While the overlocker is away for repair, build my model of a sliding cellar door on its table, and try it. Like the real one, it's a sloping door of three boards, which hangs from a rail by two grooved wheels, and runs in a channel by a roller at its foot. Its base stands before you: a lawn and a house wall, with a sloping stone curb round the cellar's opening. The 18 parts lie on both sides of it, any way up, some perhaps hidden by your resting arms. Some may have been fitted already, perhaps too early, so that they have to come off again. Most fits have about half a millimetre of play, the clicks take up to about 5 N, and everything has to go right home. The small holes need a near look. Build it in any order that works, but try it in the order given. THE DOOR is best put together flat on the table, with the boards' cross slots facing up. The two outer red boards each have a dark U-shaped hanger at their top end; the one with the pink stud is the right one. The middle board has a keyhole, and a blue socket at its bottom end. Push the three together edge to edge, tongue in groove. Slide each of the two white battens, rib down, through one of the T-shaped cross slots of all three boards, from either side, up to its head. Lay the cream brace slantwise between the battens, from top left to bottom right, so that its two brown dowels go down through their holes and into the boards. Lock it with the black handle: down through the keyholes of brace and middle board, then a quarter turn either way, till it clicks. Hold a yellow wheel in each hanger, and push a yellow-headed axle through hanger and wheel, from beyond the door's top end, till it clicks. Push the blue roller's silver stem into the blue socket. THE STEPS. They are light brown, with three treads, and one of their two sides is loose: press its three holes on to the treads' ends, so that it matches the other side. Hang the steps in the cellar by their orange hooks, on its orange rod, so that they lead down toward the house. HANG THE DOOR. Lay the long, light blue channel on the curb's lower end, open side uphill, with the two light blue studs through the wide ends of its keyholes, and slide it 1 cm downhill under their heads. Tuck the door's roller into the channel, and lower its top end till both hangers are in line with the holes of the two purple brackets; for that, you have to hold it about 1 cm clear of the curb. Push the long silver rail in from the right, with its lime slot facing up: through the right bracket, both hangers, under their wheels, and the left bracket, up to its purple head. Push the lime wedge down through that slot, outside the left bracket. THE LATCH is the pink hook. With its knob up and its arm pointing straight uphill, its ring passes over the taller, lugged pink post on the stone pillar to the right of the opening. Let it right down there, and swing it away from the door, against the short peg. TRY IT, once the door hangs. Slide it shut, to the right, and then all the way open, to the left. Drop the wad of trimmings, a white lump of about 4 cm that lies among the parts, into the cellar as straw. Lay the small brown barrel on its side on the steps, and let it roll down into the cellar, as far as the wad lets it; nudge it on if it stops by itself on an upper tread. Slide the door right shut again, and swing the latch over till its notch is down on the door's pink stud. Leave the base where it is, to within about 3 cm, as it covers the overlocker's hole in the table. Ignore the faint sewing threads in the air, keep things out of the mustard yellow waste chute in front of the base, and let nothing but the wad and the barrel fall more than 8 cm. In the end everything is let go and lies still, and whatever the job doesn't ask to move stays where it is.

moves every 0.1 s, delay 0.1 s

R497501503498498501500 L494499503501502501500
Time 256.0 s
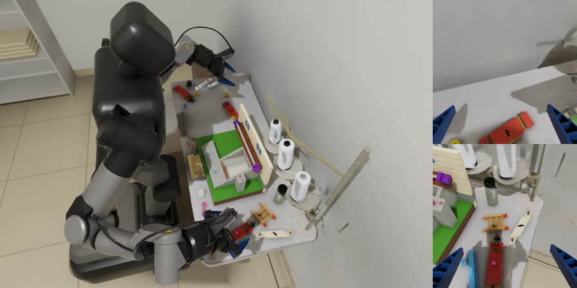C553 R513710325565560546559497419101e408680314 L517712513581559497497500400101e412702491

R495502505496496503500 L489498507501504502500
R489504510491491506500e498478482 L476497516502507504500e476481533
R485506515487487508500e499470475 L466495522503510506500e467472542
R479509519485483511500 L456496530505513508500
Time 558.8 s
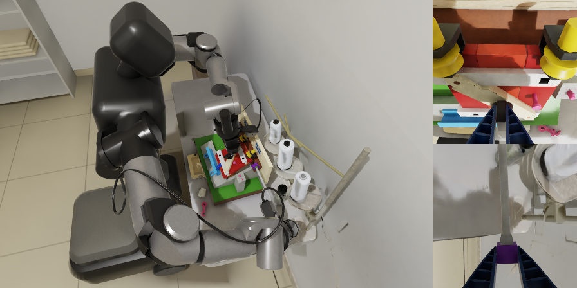C553 R557731327536585537585453525022e473639296 L510728409515599504532499405009e484646468

L498507501499499505492
L501505502499499505492
L502504501499500503492
L502504500499500503492
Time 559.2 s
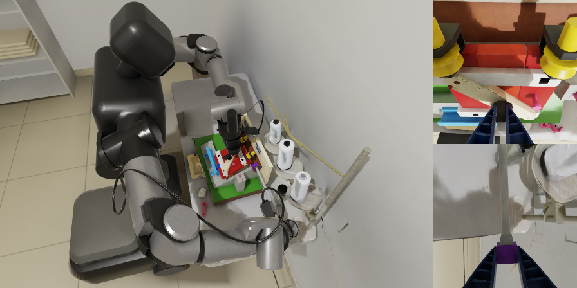C553 R557731327536585537585453525022e473639296 L511730409509600503532500405009e484648468

L502505501499500504492
L502505502499499504492
L500503501
hold
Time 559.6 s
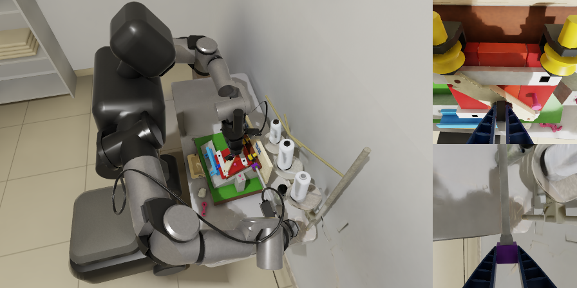C553 R557731327536585537585453525022e473639296 L512731409505600502532500405009e484649468

hold
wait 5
R500500501
R500500503 L499501500
R499500503 L499502500499499500492
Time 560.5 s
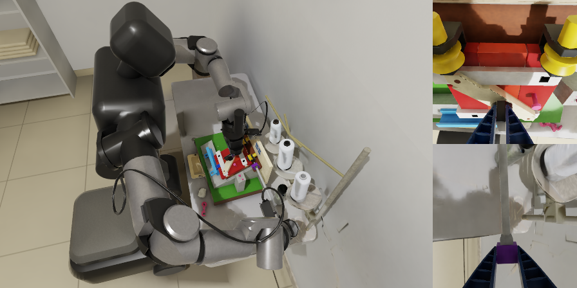C553 R557731328536585537585453525022e473639296 L511731409505600502532500405009e484649468

R499500503
R499500503
R499501503
R499500503
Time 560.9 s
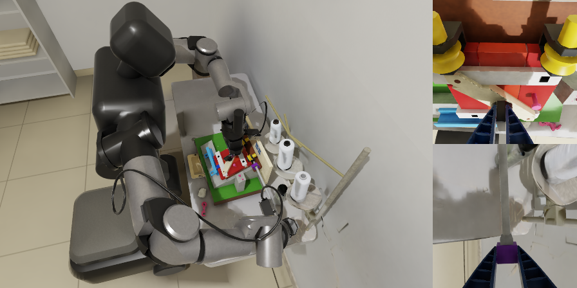C553 R556731329536585537585453525022e473638296 L511732409505600501533499406009e484650468

R499500504
R499500505
R499500505
R499500504
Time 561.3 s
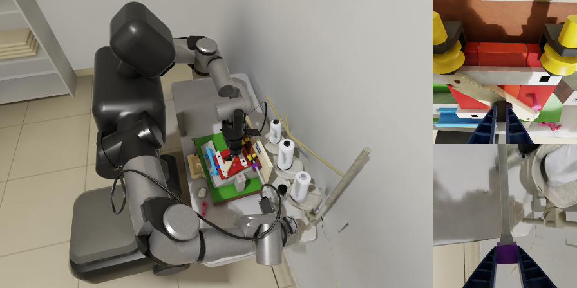C553 R556731330536585537585453525022e473638296 L511732409505600501533499406009e484649468

R499500504 Le501494499
R499500504 Le501493499
R500500504
R499500504
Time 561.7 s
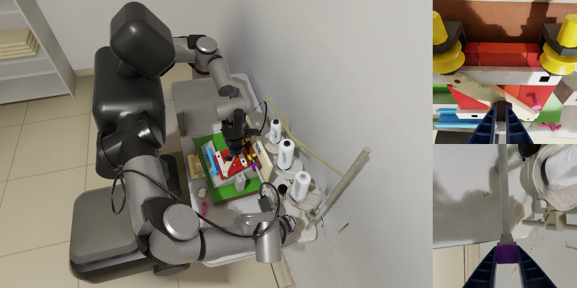C553 R556731332536585537585453525022e473638296 L511732409505600501533499406009e484648468

R500499503
R500499503
R499500504
R499500504
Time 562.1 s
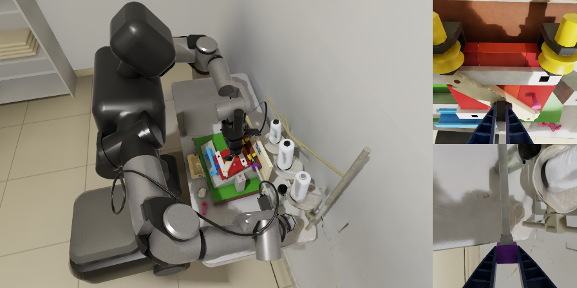C553 R555731333536585537585453525022e473638296 L511732409505600501533499406009e484648468

R499500504
R500499504
R500499503
R500499503
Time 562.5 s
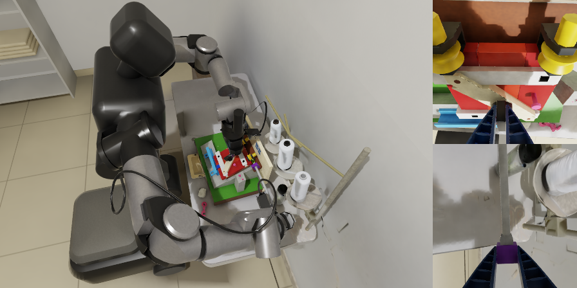C553 R555731334536585537585453525022e473637296 L511732409505600501533499406009e484648468

R500500504
R500500504
R499499504
R499499505
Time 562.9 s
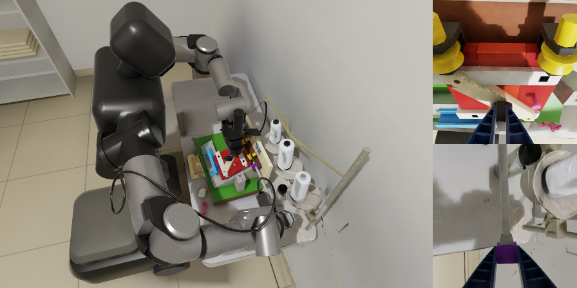C553 R554731335536585537585453525022e473637296 L511732409505600501533499406009e484648468

R500500504 Le501494499
R500500503 Le501494499
R500500504
R499500505
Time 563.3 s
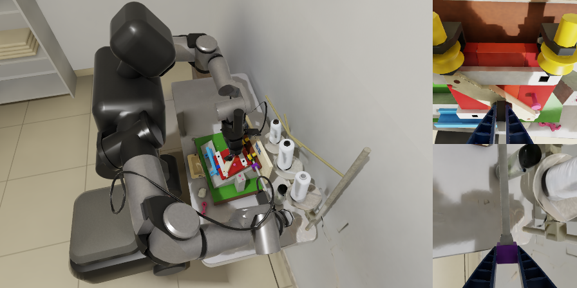C553 R554731336536585537585453525022e473637296 L511732409505600501533499406009e484647468

R499499505
R499499504
R500499503
R500500504
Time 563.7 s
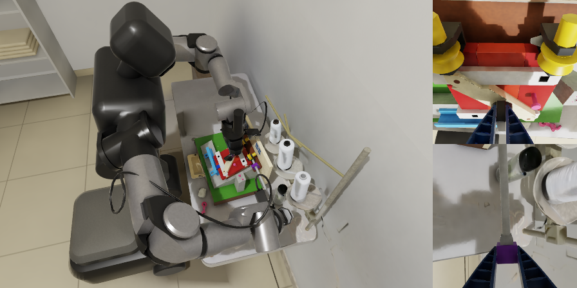C553 R553731338536585537585453525022e473636296 L511732409505600501533499406009e484647468

R500500504
R500500504
R499500505
R499500505
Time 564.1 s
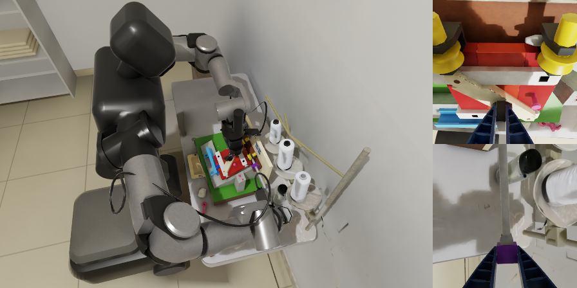C553 R553731339536585537585453525022e473636296 L511732409505600501533499406010e484647468

R500499504
R500499503
R500499504
R499500504
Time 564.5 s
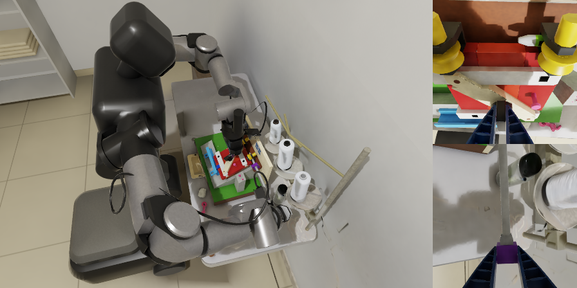C553 R553731340536585537585453525022e473636296 L511732409505600501533499406010e484647468

R499500504
R499500504
R500499503
R500499503 Le501494498
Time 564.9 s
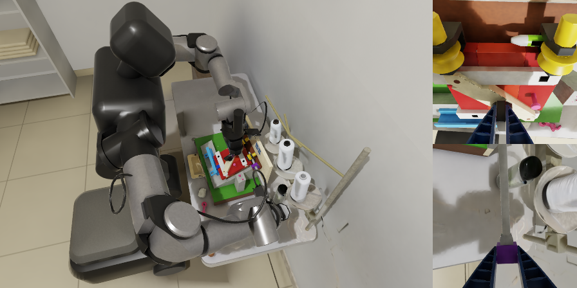C553 R552731342536585537585453525022e473636296 L511732409505600501533499406010e484646468

R500499504 Le501494498
R500499505
R500500504
R499500504
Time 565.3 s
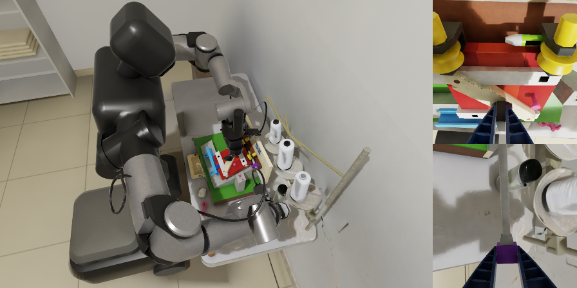C553 R552731343536585537585453525022e473636296 L511732409505600501533499406010e484645468

R499500504
R500500504
R500499504
R499499505
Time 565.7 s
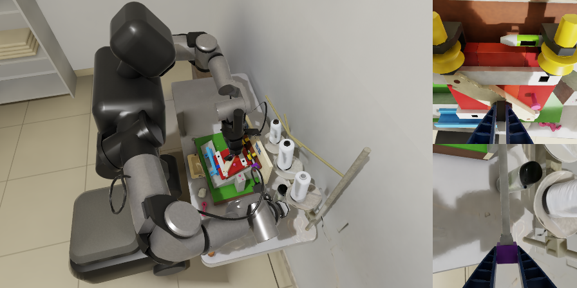C553 R552731344536585537585453525022e473636296 L511732409505600501533499406010e484645468

R499500505
R500500504
R500500504
R499500505
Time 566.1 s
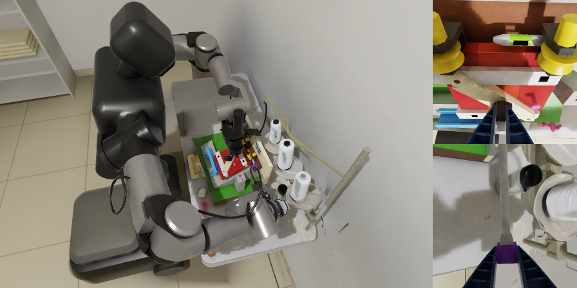C553 R551731345536585537585453525022e474636296 L511732409505600501533499406010e484645467

R499500505
R499499505
R499499505
R500500505
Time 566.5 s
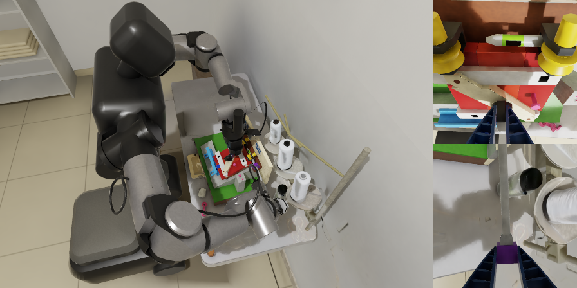C553 R551731346536585537585453525022e474636296 L511732409505600501533499406010e484645467

R500500504
R499500504
R499500505
R499500505
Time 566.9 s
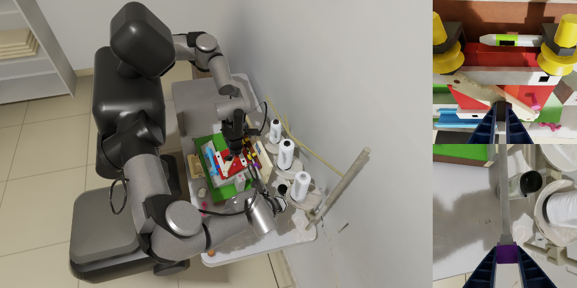C553 R550731348536585537585453525022e474636296 L511732409505600501533499406010e484645467

R499499505
R499500505
R500500504 Le500495498
R500500504 Le501495498
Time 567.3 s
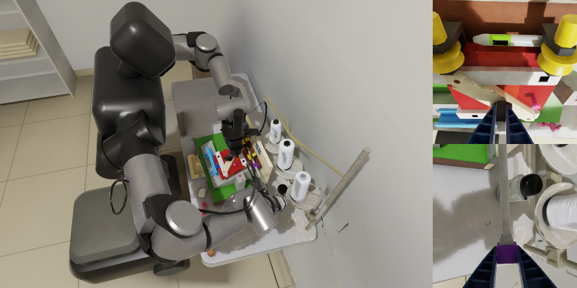C553 R550731349536585537585453525022e474636296 L511732409505600501533499406010e484645467

R499500505
R499500505
R499500505
R499500505
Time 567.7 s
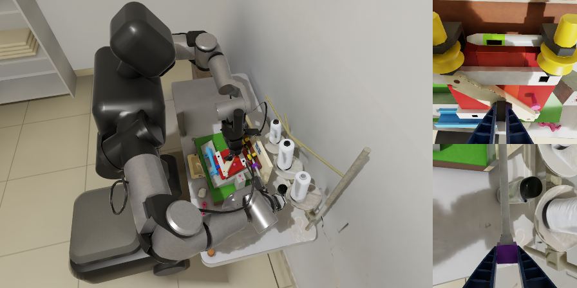C553 R550731350537585537585453525022e474636297 L511732409505600501533499406010e484644467

R499500505
R499500505
R499500505
R499500505
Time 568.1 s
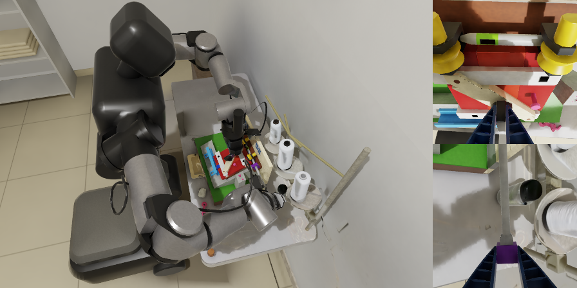C553 R549731351537585537585453525022e474636297 L511732409505600501533499406010e484644467

R499500505
R499500505
R499500504
R499500505
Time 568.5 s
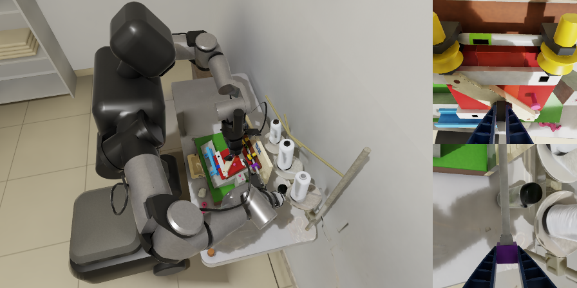C553 R549731352537585537585453525022e475637297 L511732409505600501533499406010e484644467

R499500505
R499500506
R499500506
R499499506
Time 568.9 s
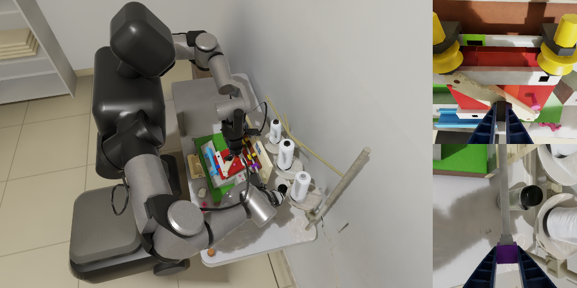C553 R549731354536585537585453525022e475637297 L511732409505600501533499406010e484644467

R499499504
R499500504
R499500505
R499500506
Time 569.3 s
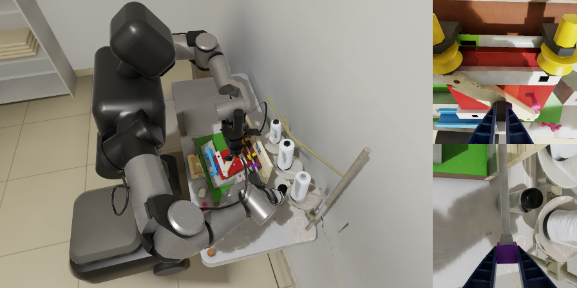C553 R548731355537585537585453525022e475637297 L511732409505600501533499406010e484644467

R499500506
R499499506
R499499504
R500500503
